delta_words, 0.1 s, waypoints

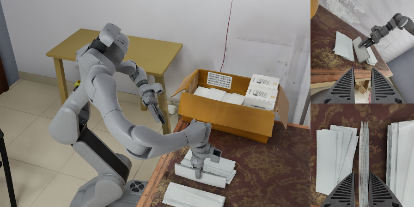R 216 1244 1218, 7 98 21, -34 22 -91, 40. L 28 1145 1508, 38 37 -85, -53 -66 -53, 49. Base. Camera 1301, 0 56 83, 100 0 0

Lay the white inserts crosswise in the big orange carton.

R away 2 tipaway 1 close 7 L right 1 tipaway 1 close 1 B500500500
